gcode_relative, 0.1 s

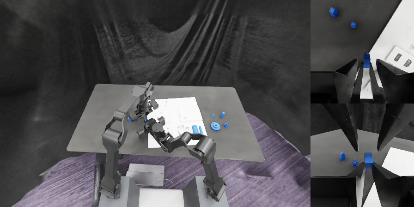R 374 99 77, 81 54 -25, 56 -83 1, 9. L 392 110 108, 7 5 -100, 56 -83 0, 30. Camera -90 22 844, 62 2 -78, 0 -100 -2

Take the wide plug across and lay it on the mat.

T1 G91 G1 X0.0 Y0.0 Z0.0 A0.0 B0.0 C0.0 S3.6
T2 G91 G1 X0.1 Y0.4 Z-2.0 A0.0 B0.0 C0.0 S30.6
